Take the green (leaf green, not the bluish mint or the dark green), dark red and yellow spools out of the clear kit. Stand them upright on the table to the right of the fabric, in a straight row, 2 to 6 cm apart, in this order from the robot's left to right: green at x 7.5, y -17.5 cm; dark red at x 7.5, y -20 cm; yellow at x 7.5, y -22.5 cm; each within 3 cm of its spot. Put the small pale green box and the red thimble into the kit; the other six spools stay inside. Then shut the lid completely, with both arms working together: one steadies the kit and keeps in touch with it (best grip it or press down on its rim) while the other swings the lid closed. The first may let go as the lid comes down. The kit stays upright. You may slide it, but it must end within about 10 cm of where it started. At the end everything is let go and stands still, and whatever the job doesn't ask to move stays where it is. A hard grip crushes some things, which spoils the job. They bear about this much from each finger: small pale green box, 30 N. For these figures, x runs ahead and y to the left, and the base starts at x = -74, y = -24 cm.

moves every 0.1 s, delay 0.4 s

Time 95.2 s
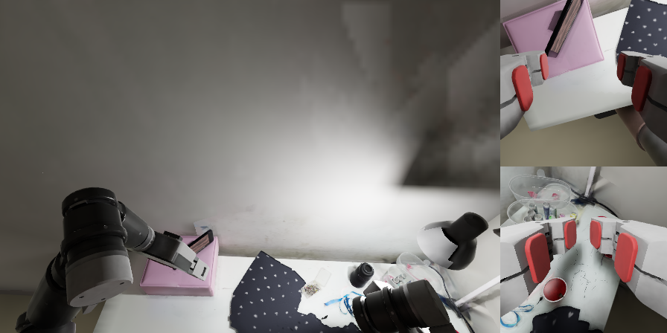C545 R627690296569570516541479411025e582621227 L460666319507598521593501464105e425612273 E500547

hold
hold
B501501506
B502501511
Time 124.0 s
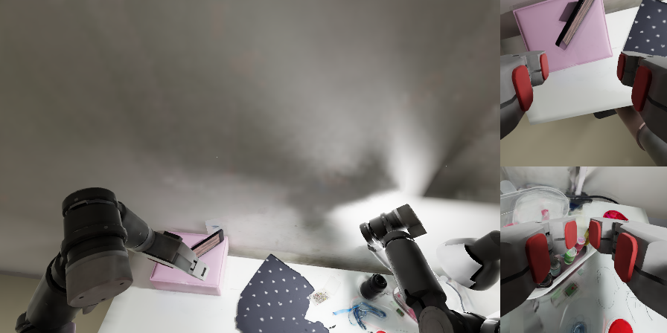C546 R647706295567569474483480404023e581612266 L457666314507598521593501463105e422611268 E500547

hold
hold
hold
hold
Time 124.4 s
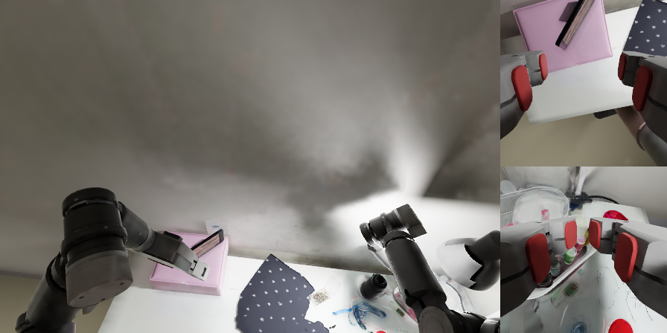C546 R647706295567569474483480404023e581612266 L457666314507598521593501463106e422611268 E500547

hold
hold
hold
hold
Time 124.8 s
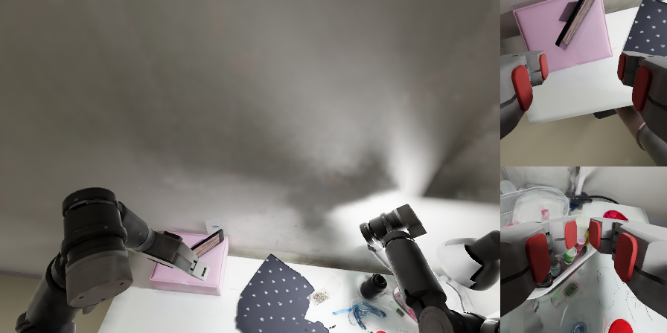C546 R647706295567569474483480404023e581612266 L457666314507598521593501463104e422611268 E500547

hold
hold
hold
hold
